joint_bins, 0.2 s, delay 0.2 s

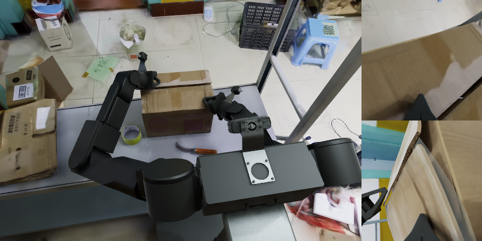R joints -15 2 31 -123 -79 -66 19, 418 15 223, 75 54 -39, -19 -38 -90, 0. L joints 44 -41 -38 89 85 3 -63, 524 192 239, 37 -66 -66, -45 -75 49, 0. Camera -194 203 1113, 51 -7 -86, -15 -99 0

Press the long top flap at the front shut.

130 128 128 130 128 132 127 0 126 128 128 127 127 126 130 0
